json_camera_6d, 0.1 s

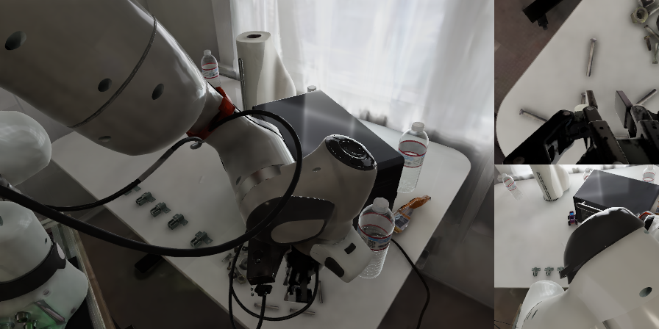R 81 237 645, -14 74 66, 3 -66 75, 27. Camera 647, -9 -78 -62
{"arm": {"position": [0.081, 0.237, 0.645], "rotation": [-0.989, -0.127, -0.072, 0.031, -0.663, 0.748], "gripper": 0.027}}

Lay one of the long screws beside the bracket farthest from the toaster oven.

{"arm": {"position": [0.098, 0.250, 0.641], "rotation": [-0.979, -0.201, -0.019, 0.115, -0.634, 0.765], "gripper": 0.026}}
